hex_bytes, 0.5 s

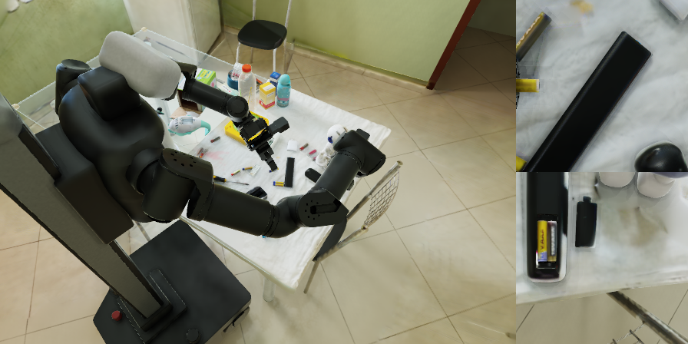R 308 984 696, 18 95 25, 77 2 -64, 47. L 73 1062 826, 36 93 3, 43 -14 -89, 9. Camera 1090, 1 80 60, 100 -1 0

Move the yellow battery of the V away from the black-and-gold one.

8008008008008008007CF7C782C8268037F97CBFFF
